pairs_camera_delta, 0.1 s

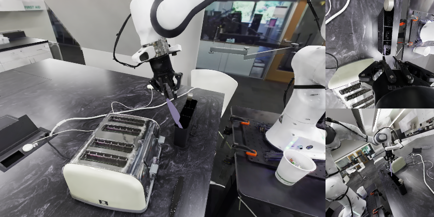R 33 -47 633, 30 83 47, 89 -7 -45, 31. Camera 550, 4 -83 -56

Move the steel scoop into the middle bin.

position x=+9 y=-32 z=+5 rotation rx=+0.1 ry=+6.4 rz=+5.3 grip=+7
